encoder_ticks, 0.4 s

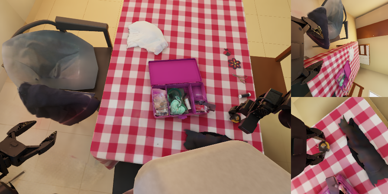R joints -16 -57 24 -89 40 -39 79, 370 -393 18, 0 -1 -100, 62 78 -1, 48. L joints 32 8 61 -139 1 45 -78, 269 450 204, 75 -31 -58, -38 -92 0, 92. Camera 146 64 846, 37 1 -93, 3 -100 0
1862,1400,2318,1037,2504,1599,2945,48,2414,2143,2743,467,2061,2559,1166,92

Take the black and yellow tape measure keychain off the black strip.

1861,1403,2321,1042,2507,1597,2942,35,2414,2143,2743,467,2061,2559,1166,92
